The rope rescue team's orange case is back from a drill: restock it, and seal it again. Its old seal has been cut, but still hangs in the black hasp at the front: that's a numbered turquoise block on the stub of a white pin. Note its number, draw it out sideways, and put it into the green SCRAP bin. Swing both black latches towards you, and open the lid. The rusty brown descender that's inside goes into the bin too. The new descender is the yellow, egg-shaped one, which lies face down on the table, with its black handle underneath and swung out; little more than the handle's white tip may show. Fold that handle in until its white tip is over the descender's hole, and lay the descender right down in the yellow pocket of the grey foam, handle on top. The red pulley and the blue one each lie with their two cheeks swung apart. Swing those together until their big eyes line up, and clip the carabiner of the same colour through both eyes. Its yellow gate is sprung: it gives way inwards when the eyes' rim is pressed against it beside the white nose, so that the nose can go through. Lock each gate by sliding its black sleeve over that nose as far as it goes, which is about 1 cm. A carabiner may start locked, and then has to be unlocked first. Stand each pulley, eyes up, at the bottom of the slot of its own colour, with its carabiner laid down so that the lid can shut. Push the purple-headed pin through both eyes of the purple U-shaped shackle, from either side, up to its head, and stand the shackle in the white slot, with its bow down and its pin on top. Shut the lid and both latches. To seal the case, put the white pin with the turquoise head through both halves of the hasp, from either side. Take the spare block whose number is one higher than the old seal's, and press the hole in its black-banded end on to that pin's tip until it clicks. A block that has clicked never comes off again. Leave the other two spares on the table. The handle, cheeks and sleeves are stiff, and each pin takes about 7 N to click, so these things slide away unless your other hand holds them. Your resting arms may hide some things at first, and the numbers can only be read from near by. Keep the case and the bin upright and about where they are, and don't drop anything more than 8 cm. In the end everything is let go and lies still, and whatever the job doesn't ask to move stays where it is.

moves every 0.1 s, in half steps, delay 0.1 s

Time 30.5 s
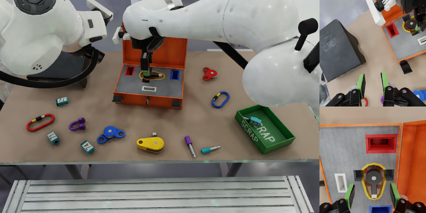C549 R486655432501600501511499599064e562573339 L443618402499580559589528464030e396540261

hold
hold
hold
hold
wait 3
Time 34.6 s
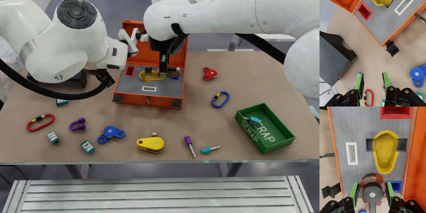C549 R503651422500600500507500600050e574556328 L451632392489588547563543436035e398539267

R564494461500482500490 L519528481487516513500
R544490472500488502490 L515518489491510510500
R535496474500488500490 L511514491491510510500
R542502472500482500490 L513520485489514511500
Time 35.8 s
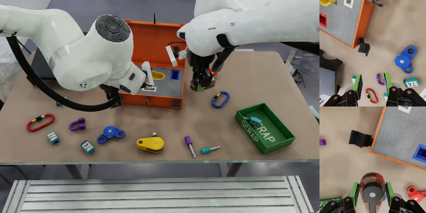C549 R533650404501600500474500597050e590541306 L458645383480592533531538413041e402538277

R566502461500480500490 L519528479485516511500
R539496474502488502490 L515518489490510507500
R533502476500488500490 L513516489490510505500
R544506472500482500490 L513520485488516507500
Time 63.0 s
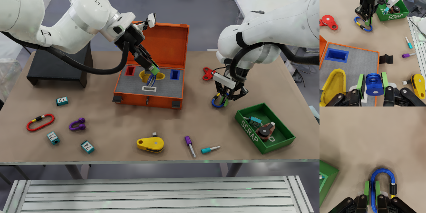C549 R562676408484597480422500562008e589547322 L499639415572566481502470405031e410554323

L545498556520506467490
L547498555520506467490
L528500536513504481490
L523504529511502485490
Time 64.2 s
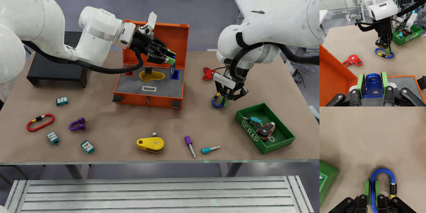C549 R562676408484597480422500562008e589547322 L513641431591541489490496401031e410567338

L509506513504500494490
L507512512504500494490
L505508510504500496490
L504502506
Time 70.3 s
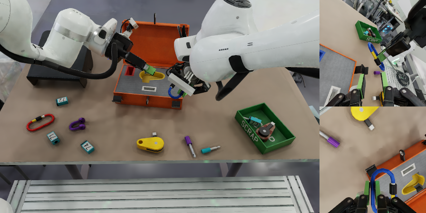C549 R513642388474595516418469549008e597537290 L494634403587534464501427432029e402555326

R463478478512498501493 L483486477486500507500
R467480486 L485490477486500507500
R461476486 L485492477484500507500
R451472479 L483488475486500507500
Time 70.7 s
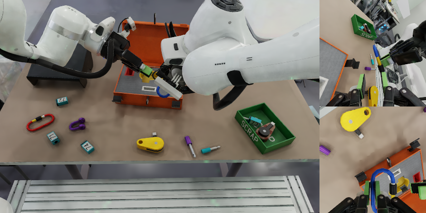C549 R504636383473594521418466546008e597537288 L491631398585534461505419441029e401553323

R463480486 L485488481488500507500
R476488495502502500493 L491492483492500506500
R486494497 L489492485490500505500
R496502498 L487494481488500505500
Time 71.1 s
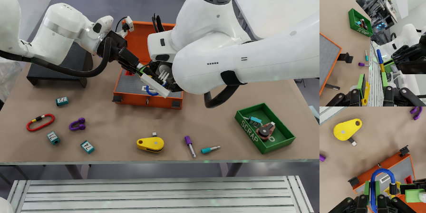C549 R498632381474594522418466546008e596537288 L489629395584534458509415448029e401551321

L489492483490502505500
L491494485492500506500
L491494487494500506500
L491494485494500504500
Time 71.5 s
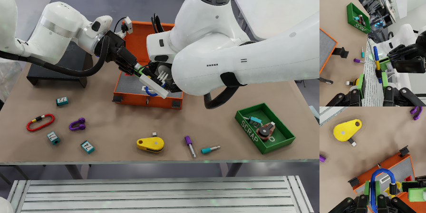C549 R499633381474594522418466547008e596537287 L487628392583534456511412453029e401550319

L491492487492500504500
L492496492494500504500
L494498496
L496500496
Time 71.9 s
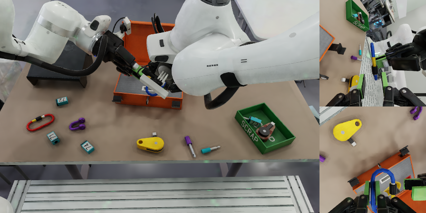C549 R499633381474594522418466547008e596537288 L486627390583534455513411457029e401549318

hold
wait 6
L514506493
L529510483
L541514480502500502500
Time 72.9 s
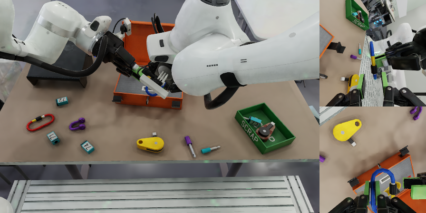C549 R499633381473594522418466547008e596537288 L488628388582534454514411457029e401549317

L539512482502498504500
L520504491
L506500498
L498498504500500498471
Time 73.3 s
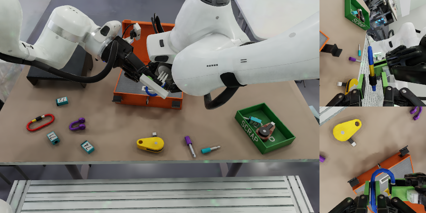C549 R499633381473594522418466547008e596537288 L493629386581537455516411457029e403548316

L500500502500500498471
L502500502500500498474
L502500502500500500483
L506498506500500500486
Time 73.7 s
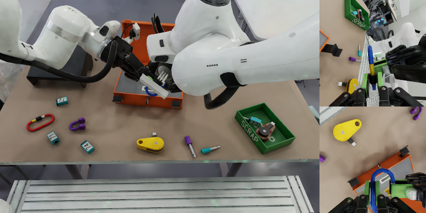C549 R499633381473594522418466547008e596537288 L493629386582536455515411457014e403549316

L509496513500500500486
L511496515500500500486
L509496515
L506498506
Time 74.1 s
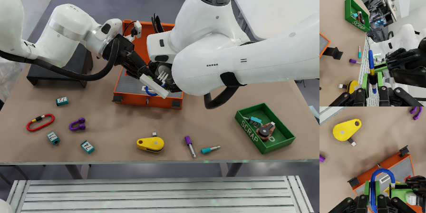C549 R499633381473594522418466547008e596537288 L494628388582536455515411457014e403549317

R498500496 L504498504
R496500496 L504498504
R496500496 L504498504
R498500496 L504498504500498500514
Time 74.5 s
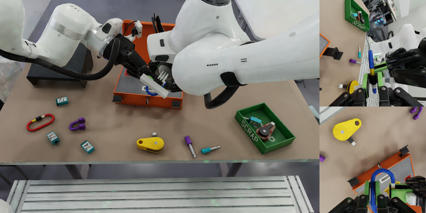C549 R499633382473594522418466547008e596537288 L494628388581536454515411457014e403550318

L504498504500498500514
L504498504500498500514
R504498504 L500500498500502500506
R508498508 L486496505
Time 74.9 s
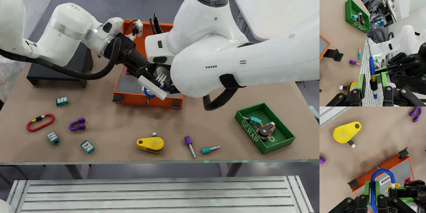C549 R498633380473594522418466546008e596537288 L495628388582536455515411457028e403550318

L475492511
L473490513
L482494507
L490496505
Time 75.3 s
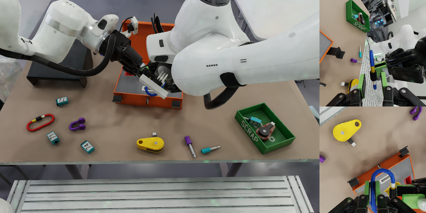C549 R498633381473594522418466547008e596537288 L491626391582536455515411456028e402550319

L488494505
L486494505
L486494505
L488496505
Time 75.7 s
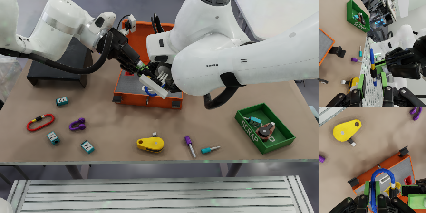C549 R499633381473594522418466546008e596537288 L489625392582536455515411456028e402550319

L492498504
hold
hold
hold
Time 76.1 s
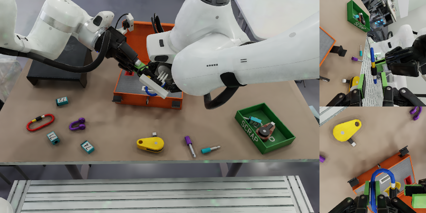C549 R499633381473594522418466546008e596537288 L487625392582536455515411457028e401549317

hold
R502486506498504502493 L472500495501496514500
R503470512494510502493 L442502491505494528500
R507488522490520503493 L427498486508494534500
R508516530486528505493 L433500482506494532500
R508540540486532507493 L437508487504492530500
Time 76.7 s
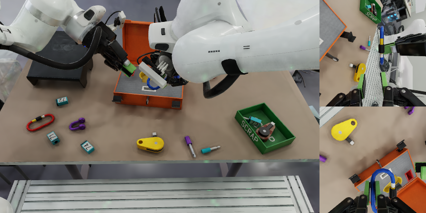C549 R501631385474595519427468560008e595537289 L475625390573555459536418454028e401545309

R504534542486532507493 L433506488506492530500
R506526538486530505493 L431502486506492530500
R508528536484530505493 L433502486506492532500
R508530538484532505493 L435504487506490530500
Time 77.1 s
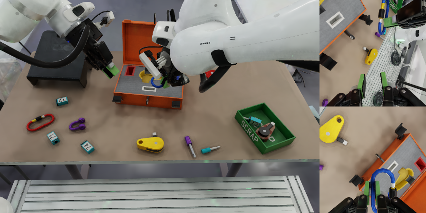C549 R503637393474595515445473579008e591539296 L460626388561572466556431454028e400541298

R506532538484532503493 L433504488508490530500
R504530536486532503493 L460504492505494518500
R506528538486532503493 L488502495
R508530538486532503493 L504504500
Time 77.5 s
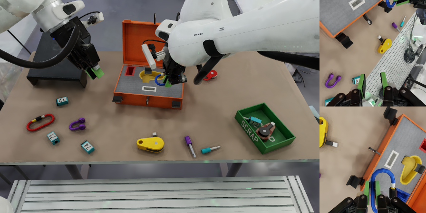C549 R505644401475596511466481592008e587541304 L452626387551581471567441454028e401540291

R508532538484532503493
R506530538486532503493
R508530538486530501493
R506528534486528501493
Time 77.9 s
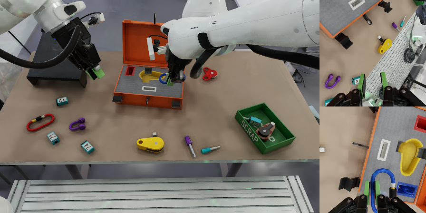C549 R508650409476597506490491599008e584544311 L452626387552581471567441455028e401540292

R504524530488526501493
R503518524492520502493
R499518514494512500493
R500518508496508500493
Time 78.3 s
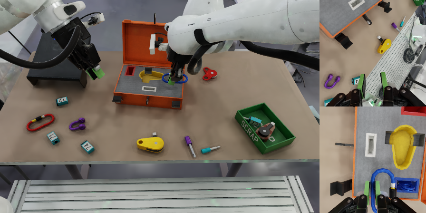C549 R509654413476597503504497600008e581546316 L452626387552580471567441455028e401540292

R500518508496506500493
R500516508
R498514508498504502493
R500516508498506502493
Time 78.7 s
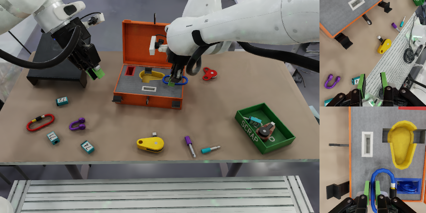C549 R509657414477597502508500600008e580548318 L452626387552580471567441455028e401540292

R500516508498506502493
R498510504
R496504504
hold
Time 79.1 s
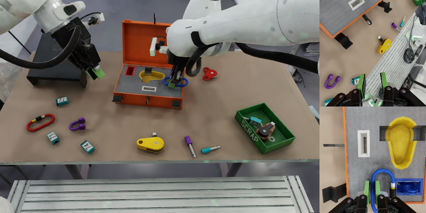C549 R509659415477597502510500599008e580549319 L452626387552580471567441455028e401540292

hold
hold
hold
hold
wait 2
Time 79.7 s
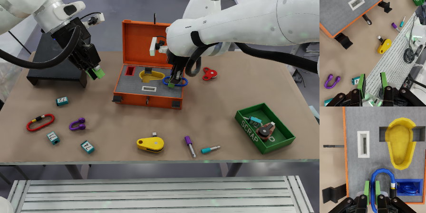C549 R509659415476597502510501599008e579549320 L452626387552580471567441455028e401540292

hold
R502508508
R501516518500500498493
R503512528
R502504530
R507498528
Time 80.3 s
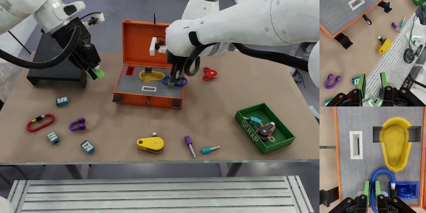C549 R509661420477597502510500599008e578551323 L452626387552580471567441455028e401540292

R507500528
R502500530
R502500530
R503500520
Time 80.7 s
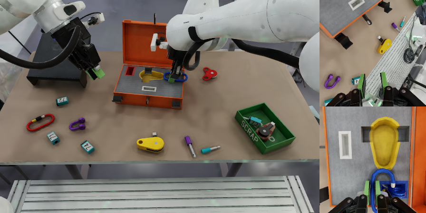C549 R510661425477597502510501599008e577553326 L452626387552580471567441455028e401540292

R504500508
hold
R510500501
R516500501
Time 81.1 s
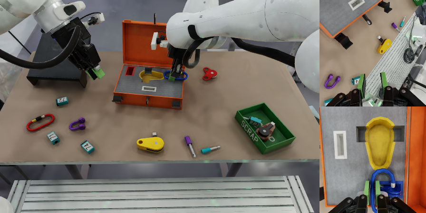C549 R510661426477597502510501599008e577554327 L452626387552580471567441455028e401540292

R520500499
R518500499
R516500497
R516498495
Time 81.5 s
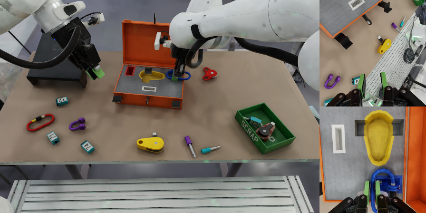C549 R513661427477597502510500599008e578553327 L452626387552580471567441455028e401540292

R516500497
R508500496
hold
hold
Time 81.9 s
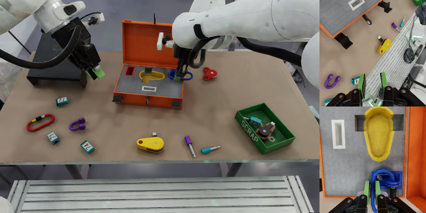C549 R515661426477597502510500599008e579552326 L452626387552580471567441455028e401540292

hold
hold
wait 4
R498498500500516500493
R496498500498532500493
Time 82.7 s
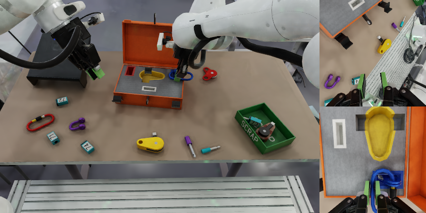C549 R515661426477597503515501599008e579552325 L452626387552580471567441455028e401540292

R496498498500538498493
R496498498500538498493
R496500500500538498493
R494500500500538500493
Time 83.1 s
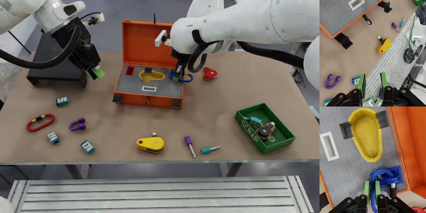C549 R514660426479597508542502591008e578551323 L452626387552580471567441455028e401540292

R494500502502538498493
R492500502502538498493
R492500502500538498493
R494500504500536500493
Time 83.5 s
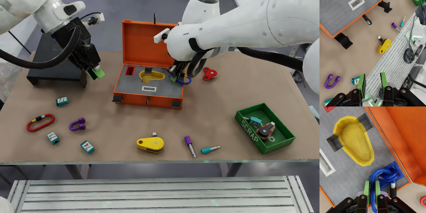C549 R512660426482597514566502575008e576551321 L452626387552580471567441455028e401540292

R496500506500536498493
R492500506502538498493
R492500506502538498493
R492500508500538500493
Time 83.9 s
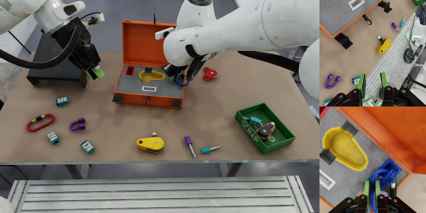C549 R511660426486597518582501556008e574551320 L452626387552580471567441455028e401540292

R493502510500538500493
R493500510500538498493
R492502508500538498493
R494502508500538498493
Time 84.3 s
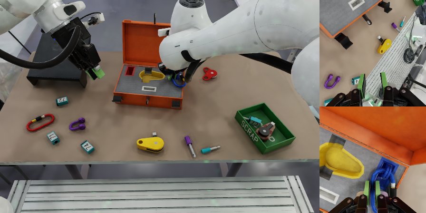C549 R509661427492597521596502527008e571552320 L452626387552580471567441455028e401540292

R495502512500538498493
R493502510500536498493
R493502510500536498493
R495502510500538498493
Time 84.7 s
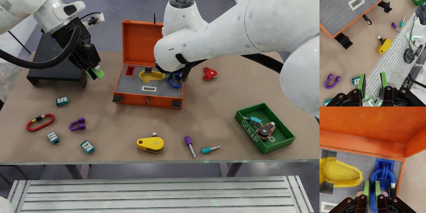C549 R509661429498597522600502500008e568554320 L452626387552580471567441455028e401540292

R498502508500522498493
R498504504
R500502502500500498514
R500502502500500498512
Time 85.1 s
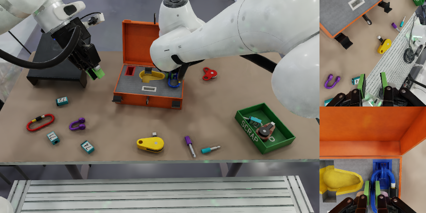C549 R508661429501597522600502490008e566555320 L452626387552580471567441455028e401540292

R500502502500500498511
R498500504
R504482500502500500500
R512464495504500500500
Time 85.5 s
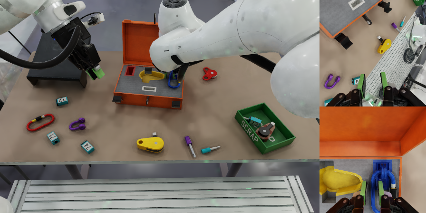C549 R508661430501597523600501490019e566554319 L452626387552580471567441455028e401540292

R523468485506500498506
R529486479506500496506
R525502485506500498505
R518498491506500500500
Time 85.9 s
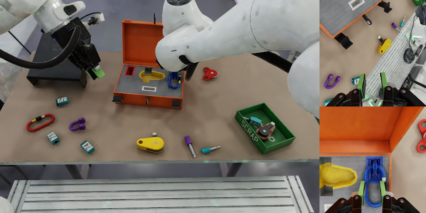C549 R513657427502596527600500490025e570551316 L452626387552580471567441455028e401540292

R517494491
R513496489504500498500
R513498491
R513498491504502498500
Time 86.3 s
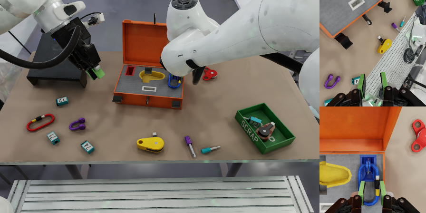C549 R516656426503596529600500490025e572549314 L452626387552580471567441455028e401540292

R513496491
R508498494
R502498496
hold
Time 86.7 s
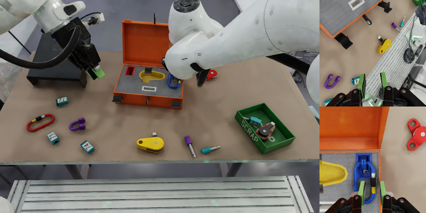C549 R517655425504595530599499489025e573548313 L452626387552580471567441455028e401540292

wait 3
R500510500502498500500
R502520500
R502528500
R502528504
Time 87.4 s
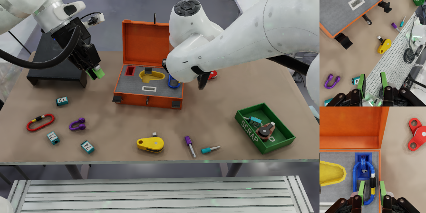C549 R518659425504595531600499490025e573548313 L452626387552580471567441455028e401540292

R500516504
R498508502
R498500500500500502475
R498500500500500502475
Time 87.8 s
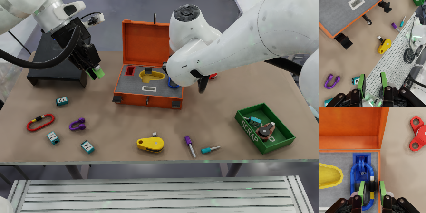C549 R518661425504595531600499490023e572549314 L452626387552580471567441455028e401540292

R498500498500500502478
R498500498500500502486
R500500506500500502486
R501500516500500500486
